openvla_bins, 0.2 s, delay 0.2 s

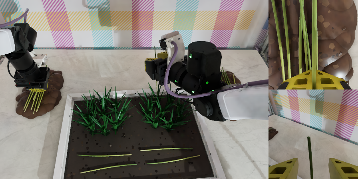R 59 -88 630, -54 -46 70, 83 -40 38, 35. L -325 -3 751, -1 53 85, 100 -4 4, 2. Camera 585, 0 -68 -73

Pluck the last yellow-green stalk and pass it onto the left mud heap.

128 128 128 128 128 128 69 128 126 129 128 127 128 0
